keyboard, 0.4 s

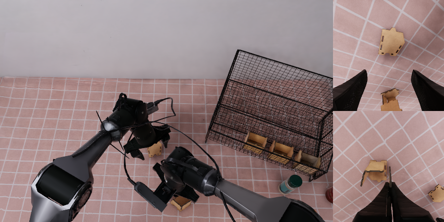R 26 851 201, 0 100 1, -78 -1 63, 2. L -37 869 327, 22 97 -13, 89 -15 43, 71. Camera 939, 0 88 47, 100 -1 0

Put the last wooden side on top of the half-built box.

R> f1 s1 x2 L> d4 f22 w16 i4 e7 j7 x1
